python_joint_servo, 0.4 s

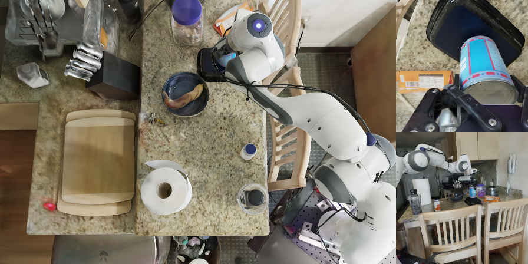R joints -14 34 -6 -71 3 124 -3, 769 -246 145, 31 -12 -94, 30 95 -2, 74. Camera 502 263 1253, 14 -17 -98, -79 -61 -1
arm.servo_j([-0.238, 0.589, -0.100, -1.244, 0.059, 2.169, -0.052])
arm.gripper.move(0.074)

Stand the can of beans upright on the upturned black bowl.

arm.servo_j([-0.245, 0.587, -0.096, -1.275, 0.075, 2.212, -0.055])
arm.gripper.move(0.060)
